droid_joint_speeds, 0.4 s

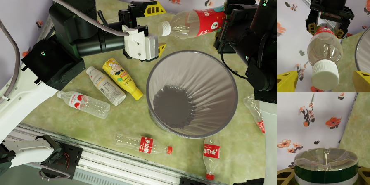R joints 21 106 127 -53 5 92, 473 -135 388, 81 24 -54, -52 -16 -84, 52. L joints -29 89 92 -14 30 51, 379 12 417, 52 -84 -17, -66 -27 -70, 66. Camera 135 0 773, 24 6 -97, 26 -97 1

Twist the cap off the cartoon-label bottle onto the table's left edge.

[0.00, 0.00, 0.00, 0.00, 0.00, 0.00, 0.60, 0.00, 0.00, 0.00, 0.00, 0.00, 0.00, 0.74]
